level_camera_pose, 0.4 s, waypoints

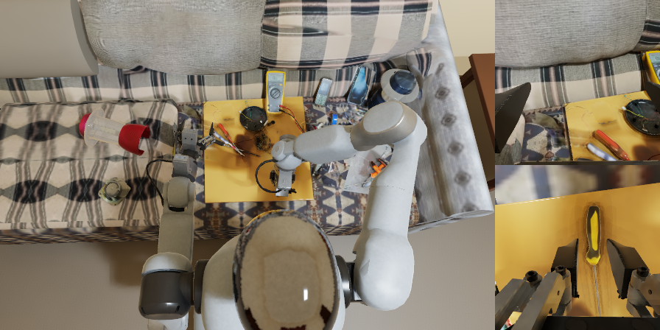R 125 1276 335, 0 100 -9, -100 1 10, 27. L -175 1068 518, 13 26 96, 99 1 -14, 98. Camera 1333, 0 95 32, 100 0 0
R531819334500600491400501510027 L456767379513526596599501486098

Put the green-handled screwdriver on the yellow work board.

R566813337497600494414500550026
